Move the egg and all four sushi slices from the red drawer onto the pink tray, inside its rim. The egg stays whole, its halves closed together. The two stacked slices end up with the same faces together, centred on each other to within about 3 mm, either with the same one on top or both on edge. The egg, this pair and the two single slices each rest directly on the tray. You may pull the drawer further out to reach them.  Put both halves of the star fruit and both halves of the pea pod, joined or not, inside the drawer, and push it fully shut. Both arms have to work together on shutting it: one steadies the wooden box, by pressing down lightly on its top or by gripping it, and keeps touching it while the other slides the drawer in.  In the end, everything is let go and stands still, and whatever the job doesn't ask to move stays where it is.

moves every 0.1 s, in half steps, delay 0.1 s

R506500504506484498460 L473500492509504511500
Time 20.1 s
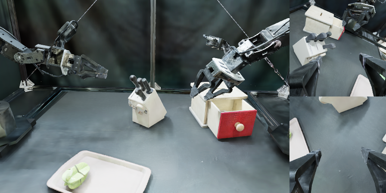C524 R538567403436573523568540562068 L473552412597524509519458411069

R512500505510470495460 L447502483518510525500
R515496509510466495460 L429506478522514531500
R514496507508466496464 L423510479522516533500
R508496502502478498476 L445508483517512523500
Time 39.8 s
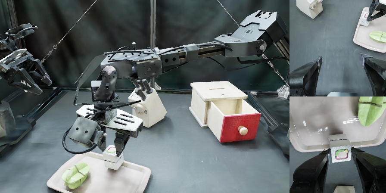C524 R480592369496599509408492539033 L432560404576565501503498400069

R493472480497498508490
R493468480497498508490
R493470484498498508490
R493472490498500506490
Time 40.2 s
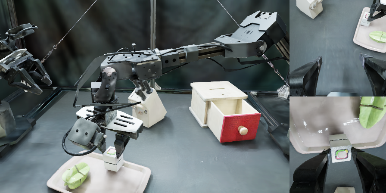C524 R480592368495600509408492538033 L432560404576565501503498400069

R496476494
R496486502
R498492502
R498496502
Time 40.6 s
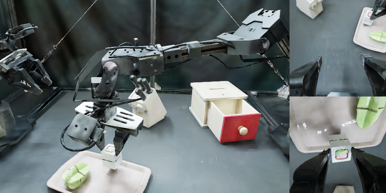C524 R479589367493599508408490538033 L432560404576565501503498400069

hold
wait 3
R500508500
R500516494
R500520494
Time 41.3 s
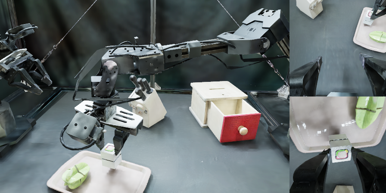C524 R479589367492599508408490539033 L432560404576565501503498400069

R502520492
R503526492
R505530490
R505536488
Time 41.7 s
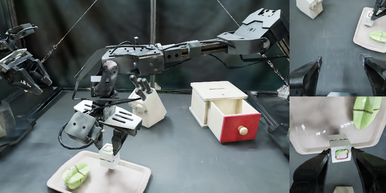C524 R478588367491599508409488539033 L432560404576565501503498400069

R505538488
R507538492502498494490
R510536495502498494490
R510532495502498494514
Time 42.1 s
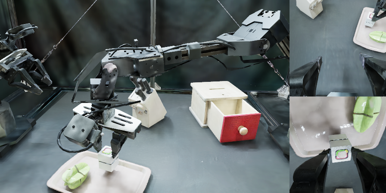C524 R478590365490599507409488539033 L432560404576565501503498400069

R510532495502498494514
R510528495502498494510
R510528495502498494500
R510526497
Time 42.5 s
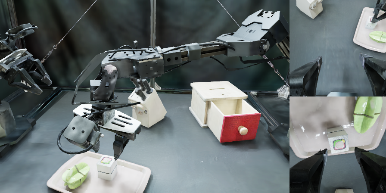C524 R478591365490599507409488539045 L432560404576565501503498400069

R506518498
R504510500
R500502500
hold
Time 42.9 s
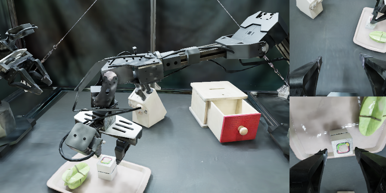C524 R479593365492599508408490539045 L432560404576565501503498400069

hold
hold
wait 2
R502474500
R506452500
